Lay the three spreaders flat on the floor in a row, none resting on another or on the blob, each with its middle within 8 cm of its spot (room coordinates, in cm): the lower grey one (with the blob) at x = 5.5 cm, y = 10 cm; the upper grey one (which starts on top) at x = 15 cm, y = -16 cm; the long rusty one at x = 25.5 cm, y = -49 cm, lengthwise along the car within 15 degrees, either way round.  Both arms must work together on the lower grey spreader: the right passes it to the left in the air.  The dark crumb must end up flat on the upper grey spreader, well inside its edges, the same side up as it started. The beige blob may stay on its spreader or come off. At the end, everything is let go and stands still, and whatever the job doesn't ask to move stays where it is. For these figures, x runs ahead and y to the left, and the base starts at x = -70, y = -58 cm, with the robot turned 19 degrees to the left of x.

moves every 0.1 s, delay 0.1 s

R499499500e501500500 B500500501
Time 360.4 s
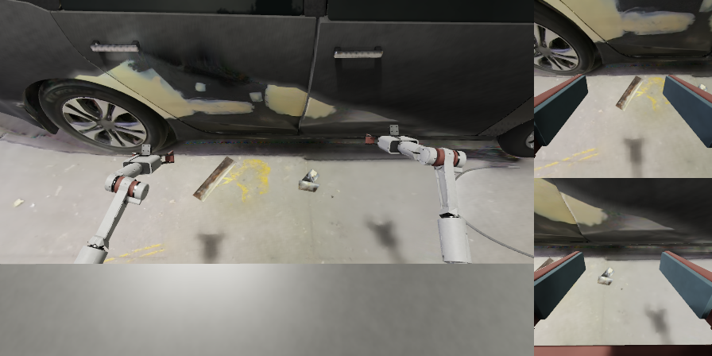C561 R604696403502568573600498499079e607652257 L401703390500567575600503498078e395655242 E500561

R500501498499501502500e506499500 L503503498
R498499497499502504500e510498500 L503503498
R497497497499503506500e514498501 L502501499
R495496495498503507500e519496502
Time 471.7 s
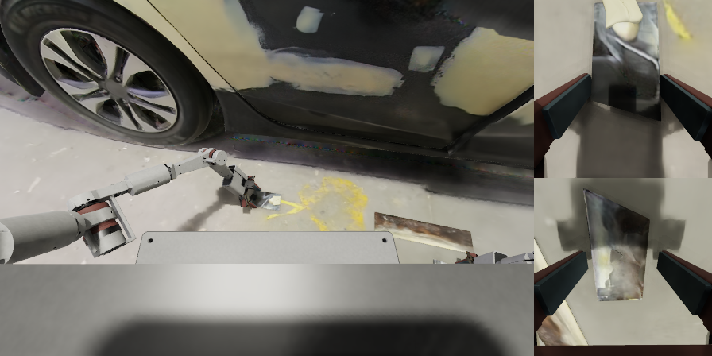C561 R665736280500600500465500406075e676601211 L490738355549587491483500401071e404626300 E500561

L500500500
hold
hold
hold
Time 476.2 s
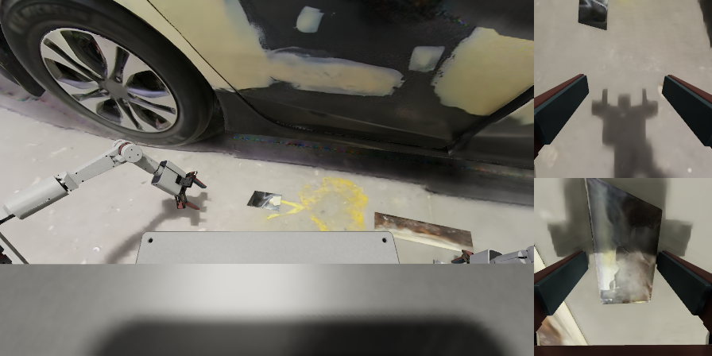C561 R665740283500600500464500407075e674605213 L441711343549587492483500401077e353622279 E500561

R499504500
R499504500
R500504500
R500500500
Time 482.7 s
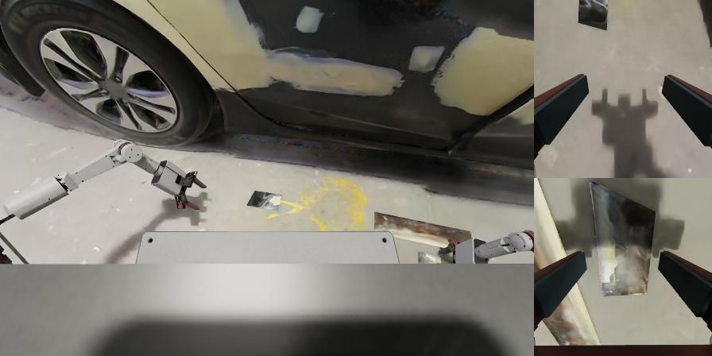C561 R653736290500600500467500406077e672609217 L441711343549587492483500401077e353622279 E500561

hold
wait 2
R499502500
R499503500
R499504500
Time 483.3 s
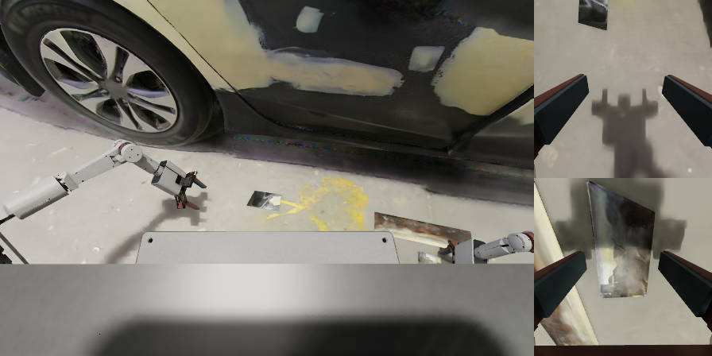C561 R653736290500600500467500406077e672609217 L441711343549587492483500401077e353622279 E500561

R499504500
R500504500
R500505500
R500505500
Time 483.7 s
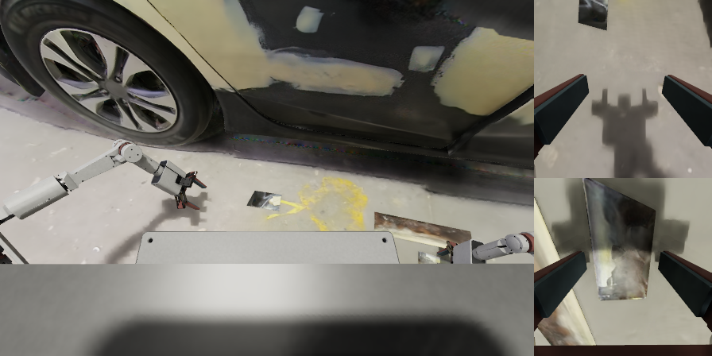C561 R653738289499600500467500406077e671610217 L441711343549587492483500401077e353622279 E500561

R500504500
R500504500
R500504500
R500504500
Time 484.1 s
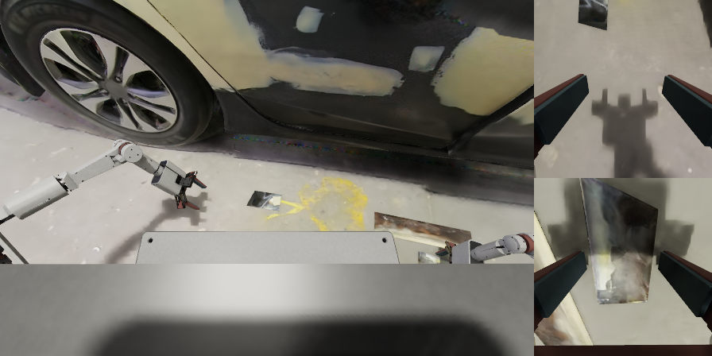C561 R653739289499600500467500406077e670611217 L441711343549587492483500401077e353622279 E500561

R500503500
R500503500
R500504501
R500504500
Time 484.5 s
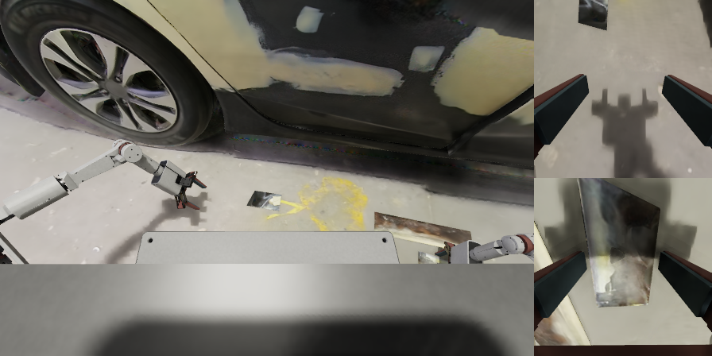C561 R653741289499600500467500406077e670612217 L441711343549587492483500401077e353622279 E500561

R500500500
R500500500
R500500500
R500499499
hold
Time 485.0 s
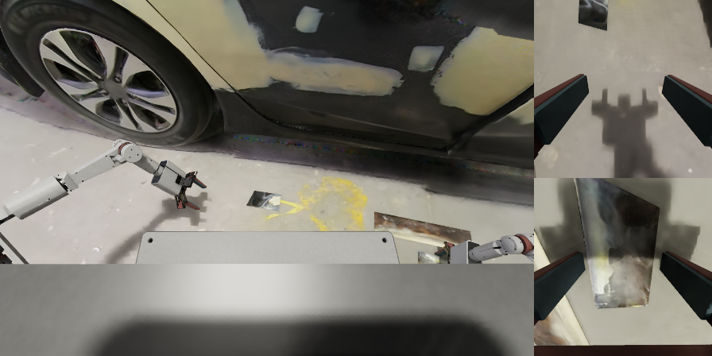C561 R652741290499600500467500406079e669612218 L441711343549587492483500401077e353622279 E500561

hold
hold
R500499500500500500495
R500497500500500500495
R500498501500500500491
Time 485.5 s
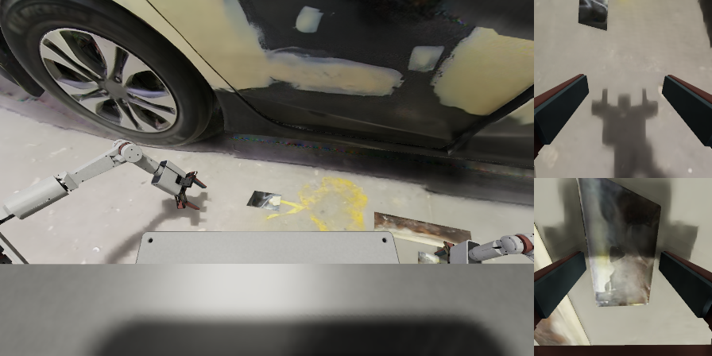C561 R652740290499600501468500405075e670612218 L441711343549587492483500401077e353622279 E500561

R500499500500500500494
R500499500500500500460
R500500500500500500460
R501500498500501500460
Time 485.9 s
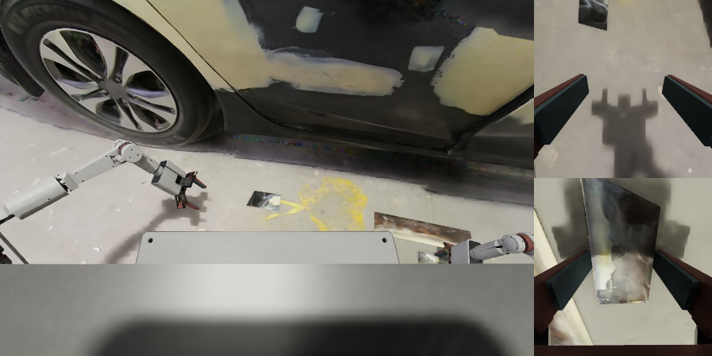C561 R653740290499600501468500405067e670612217 L441711343549587492483500401077e353622279 E500561

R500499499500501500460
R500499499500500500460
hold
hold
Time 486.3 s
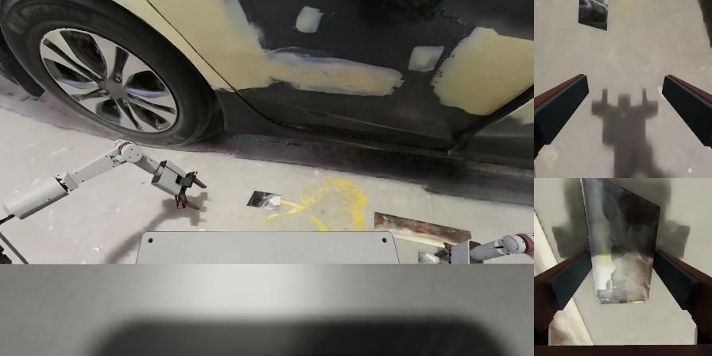C561 R653739290499600501467501406067e670611217 L441711343549587492483500401077e353622279 E500561

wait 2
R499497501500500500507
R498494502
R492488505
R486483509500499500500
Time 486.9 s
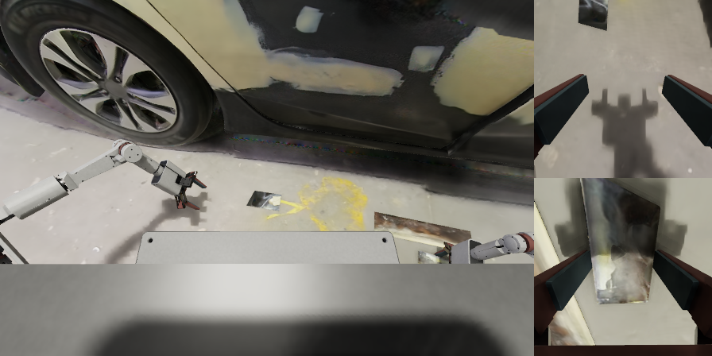C561 R651737290499600500467500406068e670612218 L441711343549587492483500401077e353622279 E500561

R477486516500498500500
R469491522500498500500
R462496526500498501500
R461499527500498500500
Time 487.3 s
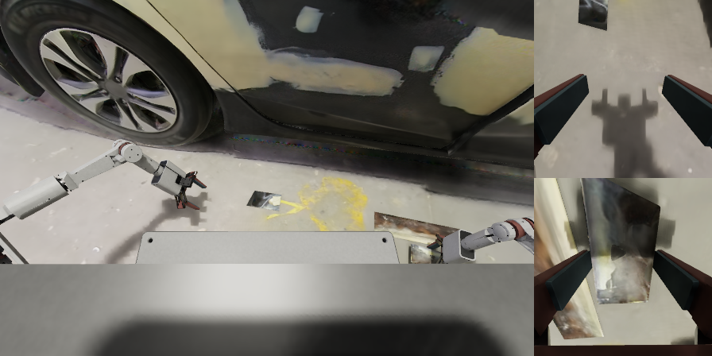C561 R640732297500600499470499405068e667616223 L441711343549587492483500401077e353622279 E500561

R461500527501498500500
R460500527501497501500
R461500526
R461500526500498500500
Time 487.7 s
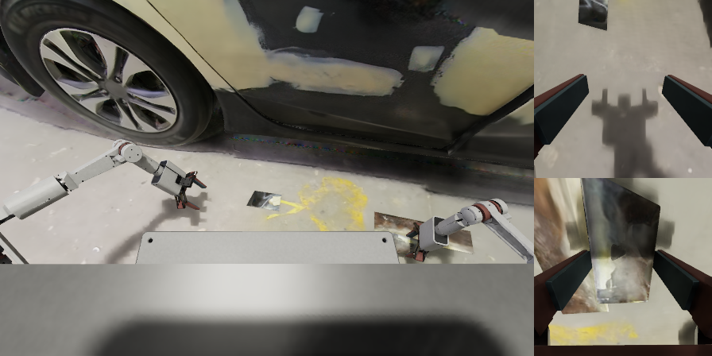C561 R624732308500600500473500404068e659625233 L441711343549587492483500401077e353622279 E500561

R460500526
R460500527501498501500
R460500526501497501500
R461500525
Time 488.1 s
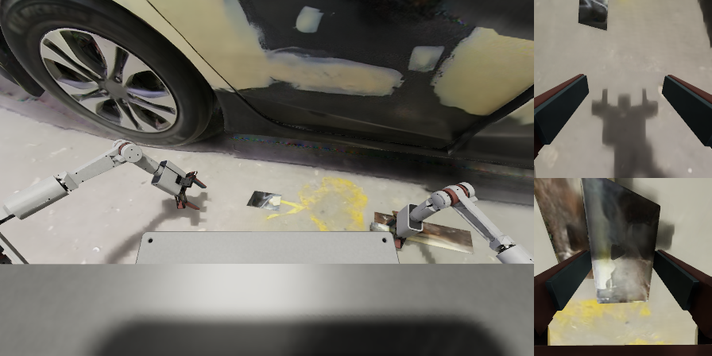C561 R608732318500600500476500403068e649632244 L441711343549587492483500401077e353622279 E500561

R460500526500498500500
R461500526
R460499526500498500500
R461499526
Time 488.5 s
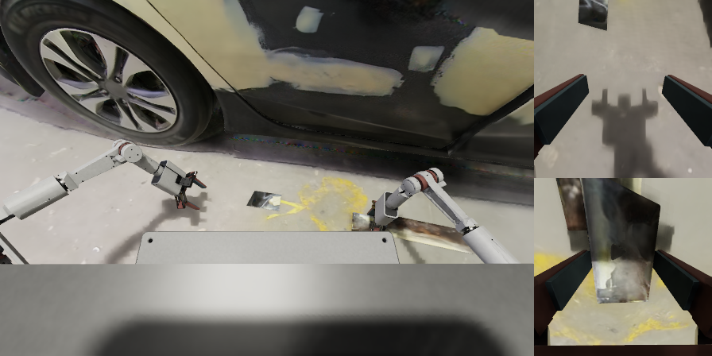C561 R592732329500600500478500402068e638637256 L441711343549587492483500401077e353622279 E500561

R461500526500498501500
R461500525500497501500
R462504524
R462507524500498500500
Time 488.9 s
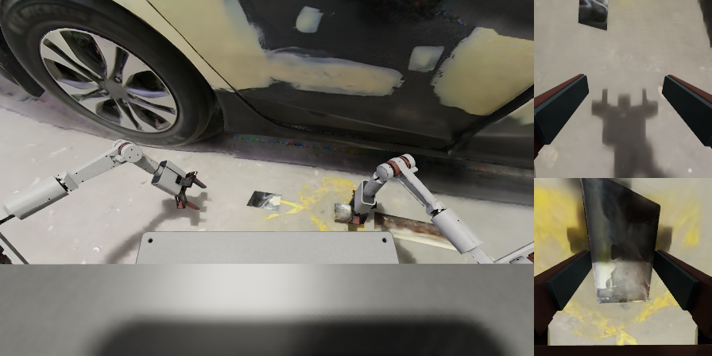C561 R577733339500600500480500402068e625639267 L441711343549587492483500401077e353622279 E500561

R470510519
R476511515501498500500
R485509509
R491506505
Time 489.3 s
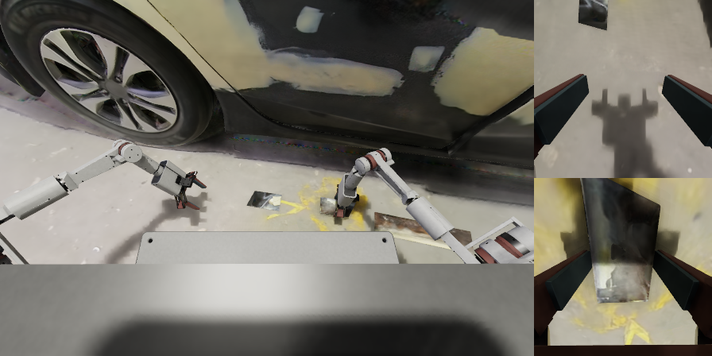C561 R566737345500600500483500402068e616640274 L441711343549587492483500401077e353622279 E500561

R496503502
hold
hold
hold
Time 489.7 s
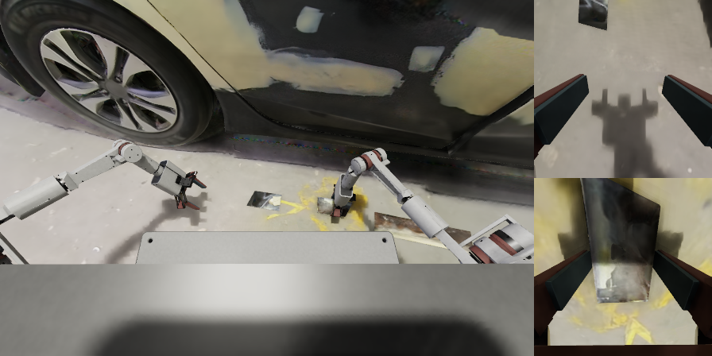C561 R566738346500600500483500402068e614640275 L441711343549587492483500401077e353622279 E500561

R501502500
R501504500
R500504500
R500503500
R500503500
